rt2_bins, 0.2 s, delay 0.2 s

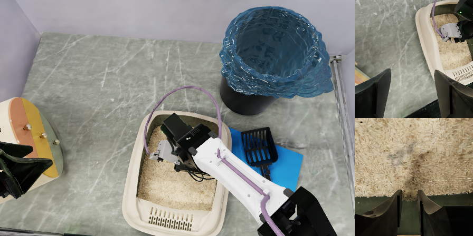R 274 -79 33, -2 -5 -100, 100 -10 -1, 23. L 227 280 308, 73 -47 -50, -38 -88 27, 60. Camera 156 -5 770, 34 3 -94, 8 -100 0

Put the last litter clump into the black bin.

0 130 129 148 141 122 124 255 128 128 128 128 128 128 78
